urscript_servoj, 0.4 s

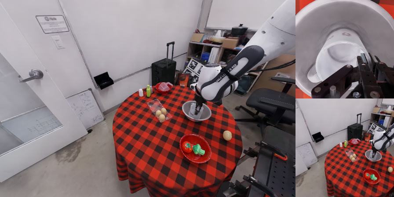R joints -17 36 1 -123 -4 160 -33, 532 -142 79, 0 0 -100, -35 94 0, 9. Camera 361 442 642, 59 -51 -63, -68 -73 -5
servoj([-0.2915, 0.6337, 0.0134, -2.1509, -0.0731, 2.7840, -0.5744])
rq_move(230)

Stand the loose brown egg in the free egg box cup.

servoj([-0.2976, 0.6038, 0.0198, -2.1622, -0.0701, 2.7625, -0.5779])
rq_move(83)
